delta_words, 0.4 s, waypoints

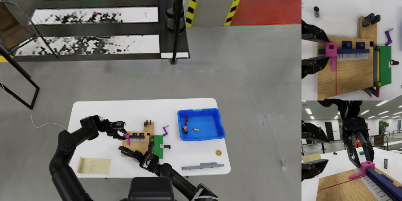R -224 1222 315, -87 26 42, 20 96 -18, 45. L -219 1282 431, 50 87 -1, -3 1 -100, 35. Camera 1339, -2 87 49, 100 2 0

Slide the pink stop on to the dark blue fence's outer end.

R right 0 open 1 L right 2 tipaway 0 open 13
